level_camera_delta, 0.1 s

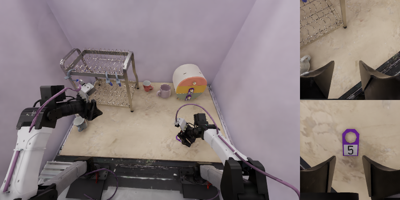R 220 757 288, -41 87 27, 58 2 81, 59. L -276 494 342, 50 58 64, 79 -1 -62, 55. Camera 801, -1 78 63, 100 1 0

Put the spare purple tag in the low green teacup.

R497510514504504500501 L500500500500500500499
